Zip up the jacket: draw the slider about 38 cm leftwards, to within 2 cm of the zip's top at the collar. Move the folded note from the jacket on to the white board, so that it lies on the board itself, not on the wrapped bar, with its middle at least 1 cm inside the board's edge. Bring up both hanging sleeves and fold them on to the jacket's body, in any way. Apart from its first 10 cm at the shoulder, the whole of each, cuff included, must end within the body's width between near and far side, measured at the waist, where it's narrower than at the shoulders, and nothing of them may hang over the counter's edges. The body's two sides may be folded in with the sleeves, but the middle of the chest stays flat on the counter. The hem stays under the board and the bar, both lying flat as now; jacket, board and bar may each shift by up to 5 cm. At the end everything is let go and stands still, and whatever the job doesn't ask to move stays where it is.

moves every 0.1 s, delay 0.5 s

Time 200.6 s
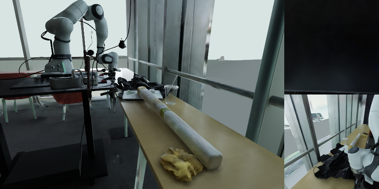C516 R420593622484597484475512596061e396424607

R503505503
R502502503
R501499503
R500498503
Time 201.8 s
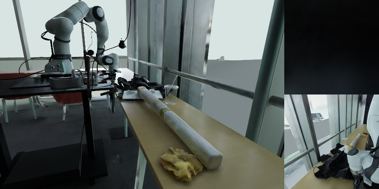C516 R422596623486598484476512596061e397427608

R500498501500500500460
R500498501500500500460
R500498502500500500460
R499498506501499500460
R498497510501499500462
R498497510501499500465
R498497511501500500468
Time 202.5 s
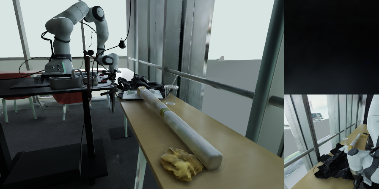C516 R422596622486598483476513596048e397427608

R498497511502500500468
R498497511502500500468
R498497511
R498497511
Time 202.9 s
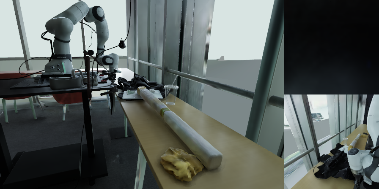C516 R422596621486597483476513596033e397427608

R498497511
R498497511
R498497511
R498497511
R498497511
R498497511
R498497511
R498497511
R498497511
R498497511
R498497511
R498497511
R498497511
R498497511
R498497511
R501494509
R503490508
R505486507
R507483506
R510479506
R512475506
R515472506
R517470506
R519469506
R519468507
R520468507
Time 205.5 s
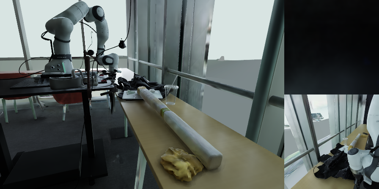C516 R423595621485597483476513596033e397426607

R520469507
R520470507
R520472507
R517478505
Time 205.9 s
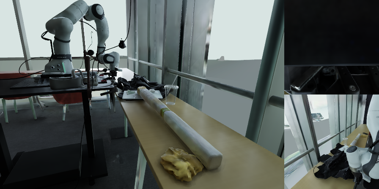C516 R425591621485597483476513596033e397423606

R515483503
R513486502
R513487501
R512487501
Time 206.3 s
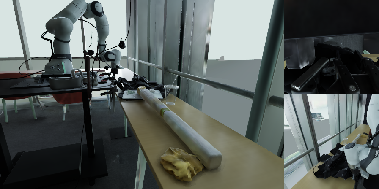C516 R428586623485597483477513596033e396420604

R512487501
R512487501
R512487501
R512487501
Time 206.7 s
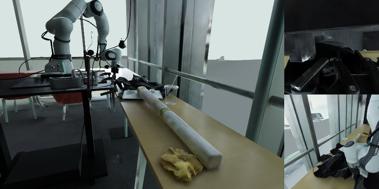C516 R428585623485597483477513596033e396419603

R512487501
R512487501
R512487501
R512488501
R512482502
R513477503
R513472503
R514468504
R515466504
R515464505
R516461505
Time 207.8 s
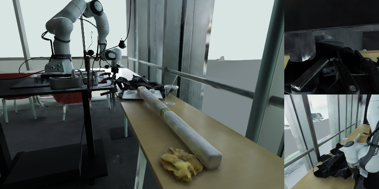C516 R429584623484597483477513596032e396418603

R517459505502499498490
R518456506502499497490
R518454506502499497490
R519453506502499498490
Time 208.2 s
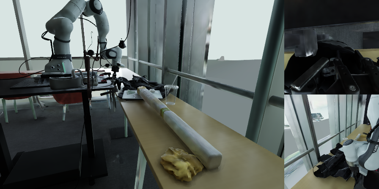C516 R429581623484597483476513596032e395416602

R519451507
R518452507
R515454507
R510460506
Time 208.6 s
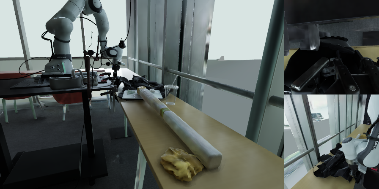C516 R432577624484597483476513596032e395413600

R505466504
R501475504
R499480503
R498483503
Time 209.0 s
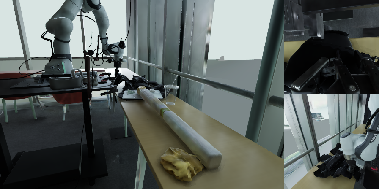C516 R438568625486598484476512596032e393408597

R498485503
R498486503
R497487503
R498488503
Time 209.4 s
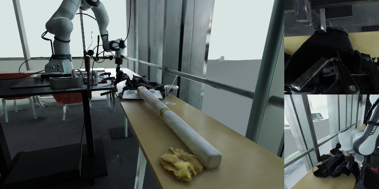C516 R440563625486598484476512596032e392405595

R498490503
R498493503
R498496503
R498499502
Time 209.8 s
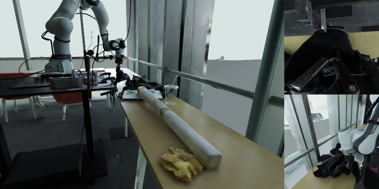C516 R440562625486598484476513596032e391404594

R498500502
R497502502
R497502502
R496503502
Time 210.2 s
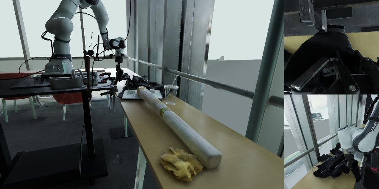C516 R440559625486598484476513596032e390403593

R496503502
R496503502
R496504502
R496504502
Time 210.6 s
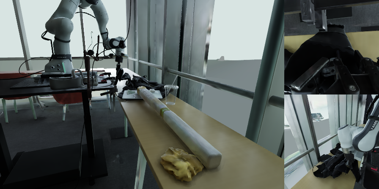C516 R440558625486598484476512596032e389402593

R503497503501499497490
R509489503501499495490
R514483504502499493490
R516480504502500491490
R517479504502500490490
R516480504502500490490
R515484504502500490490
R516486504503500490490
R518488504503500489490
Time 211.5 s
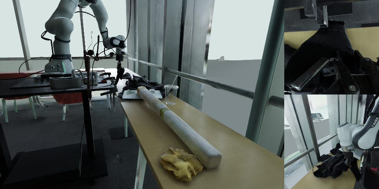C516 R444553626490598484476513596032e388400592

R519489504503500488490
R520491505503500487490
R520492505503500487490
R521494505503500486490
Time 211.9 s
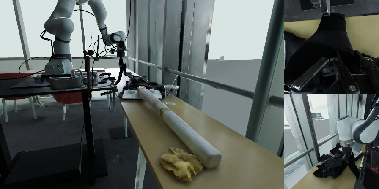C516 R451545627499599486478514596032e384396589

R522495505503500486490
R523499506504500485490
R523502506504500485490
R523507505504500485490
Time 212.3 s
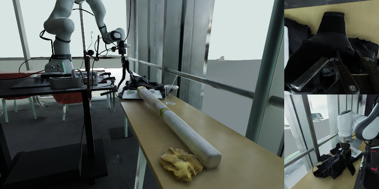C516 R458539628511599488479514597032e382394588

R523510505503500486490
R522512505502499488490
R518512504502499491490
R517511504501499492490
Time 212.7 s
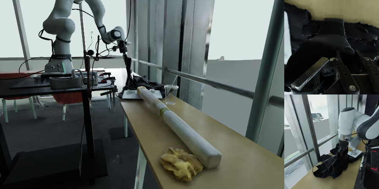C516 R465535630524597491481514597032e380394589

R517509503501499492490
R518508504502499492490
R518508504502499491490
R519509504502499491490
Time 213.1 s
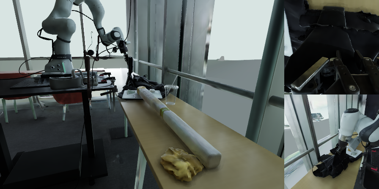C516 R470535631533594493483514598032e378395592

R517509504501499492490
R514508503501499494490
R512507503501499495490
R511506503501499496490
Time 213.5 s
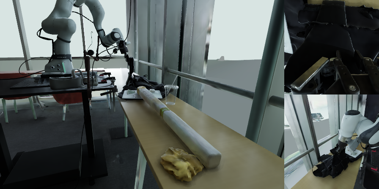C516 R472536631538592494484513598032e377397595

R511505502500499496490
R511505502500499496490
R511506502500499496490
R509506502500499497490
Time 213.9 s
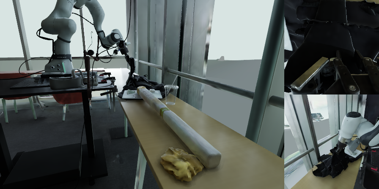C516 R474536631541591494484513598032e376399597

R507505502
R505503502
R503501501
hold
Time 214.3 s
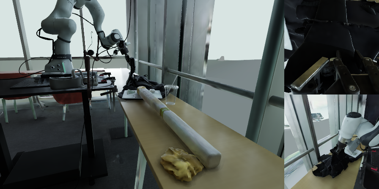C516 R475537631542590495484513598032e376400598

R500498499
R500498499
R500498499
R499498499
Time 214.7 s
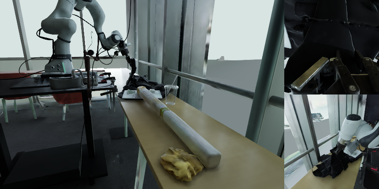C516 R476538632544589495484514598032e377402600

R499498499
R499498498
R499498498
R499499498
R502501499499500509490
R504504500497500517490
R507505500496500524490
R509505501495500528490
R507510501495500530490
R506515502494499531490
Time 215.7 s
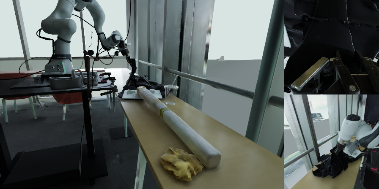C516 R477538632544590495484514598032e380402598

R507521503494499531490
R509528505494500531490
R510534507494500530490
R510537507494500528490
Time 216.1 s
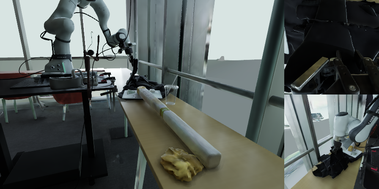C516 R481537633523597491481513597032e390401591

R505536506495500521490
R503535505496500517490
R500533504497500515490
R498529504497500515490
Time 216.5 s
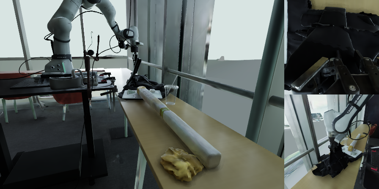C516 R486536633494599486476512596032e402409589

R495526503498501513490
R494526503498501512490
R493526503498501512490
R493526503497501513490
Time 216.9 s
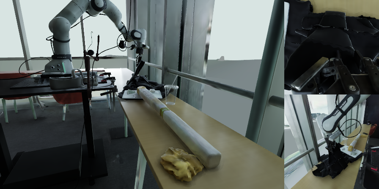C516 R490540634483597484475512596032e409419591

R494527503497501513490
R492527503498501511490
R490526502499501509490
R487525501499501508490
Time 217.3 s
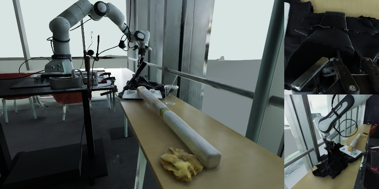C516 R493541634477596482474511596032e414427591

R485522501499501507490
R483521501499501507490
R483521501499500507490
R483520501499500506490
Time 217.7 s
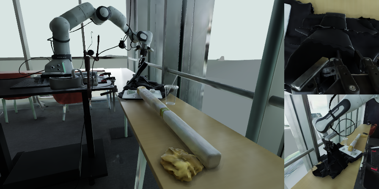C516 R495542635472594481473511596032e417434591

R486518502499500505490
R491512502500500503490
R495504503
R498498503
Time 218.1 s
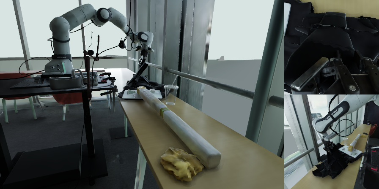C516 R495544635470594481473511596032e418437592

R499496503
R499496503
R499497503
R499497502
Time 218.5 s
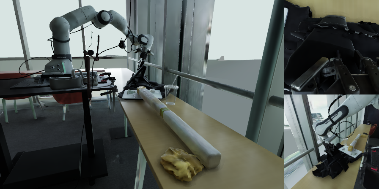C516 R492549634466592480473511596032e418441592

R499497502
R499497502
R499497502
R499498502
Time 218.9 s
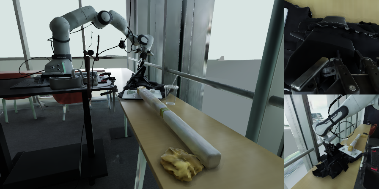C516 R492549634466592480473511596032e419441592

R499498502
R498499502
R498500502
R498500501
R498501501
R498501501
hold
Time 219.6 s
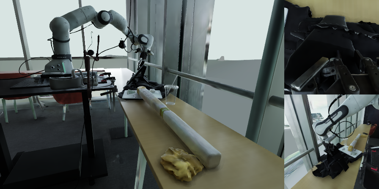C516 R492548635466592480473511596032e418440592

hold
hold
R501501501
R502501501
R507503502500500498490
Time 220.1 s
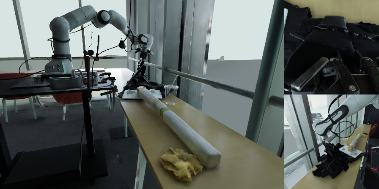C516 R491548635466592480473511596032e418440592

R512506503501500497490
R516508504501500495490
R519510504501500495490
R516511504500500496490
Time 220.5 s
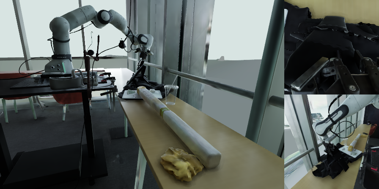C516 R491548635466592480473510596032e418440592

R515512504500500496490
R515512504500500496490
R516513505500500496490
R516513505500500497490
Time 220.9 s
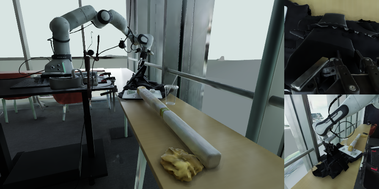C516 R494548635469593481473510596032e418440592

R517513505499500497490
R517514506500500497490
R515513505
R512511505
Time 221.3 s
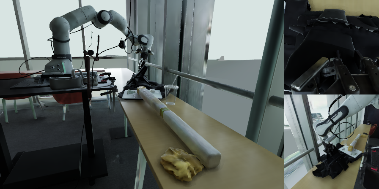C516 R496550635471594482474510596032e418441592

R510510504
R508509504
R507508504
R507508504
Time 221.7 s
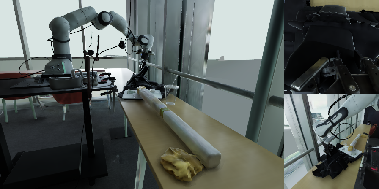C516 R498551636473595482474510596032e419443592

R507507504
R506504503
R505502503
R504500503
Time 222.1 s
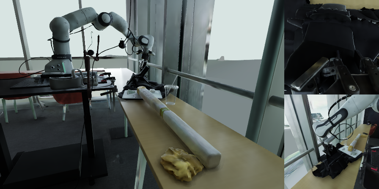C516 R499552636473595482474510596032e419445592

R504499502
R504499502
R504499502
R504499502
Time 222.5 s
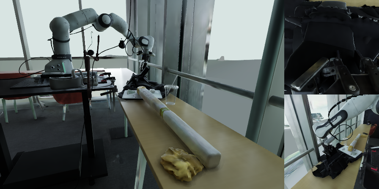C516 R499554636474595482473511596032e420446592

R504499502
R504499502
R504499502
R504499502
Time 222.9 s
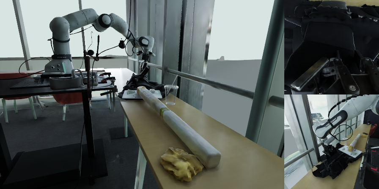C516 R499554636473595482473511596032e420447592

R504499502
R504499502
R504499502500501498525
R504499502500501498525
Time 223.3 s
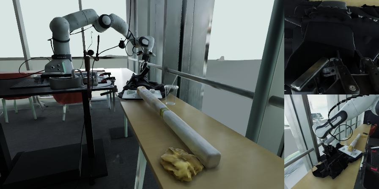C516 R500554636473595482473511596032e420448592

R503499502500501498525
R504498500499501498516
R505498497499501499507
R505498495
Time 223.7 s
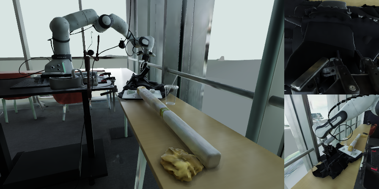C516 R500554636473595482473511596032e420448592

R504498495
R502498495
R501498495
R500498496
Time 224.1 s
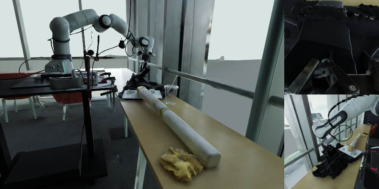C516 R499554638473595483474510596057e420448592

R499498496
R499498496
R498499496
R498499497
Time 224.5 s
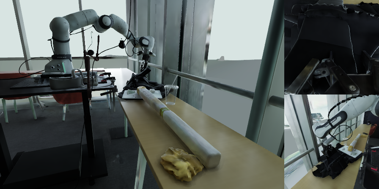C516 R501554638474595484475510596057e420449592

R499499498
R499499498
hold
hold
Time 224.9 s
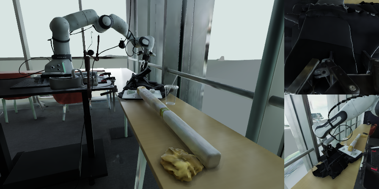C516 R501554637474595483475510596057e420449592

hold
hold
hold
hold
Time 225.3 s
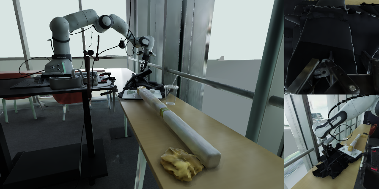C516 R500554637474595483474511596057e420449592

hold
hold
hold
hold
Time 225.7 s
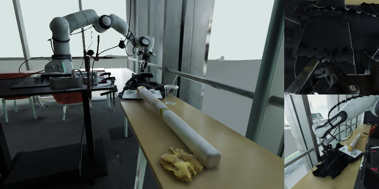C516 R501554637474595482475511596057e420449592

hold
hold
hold
hold
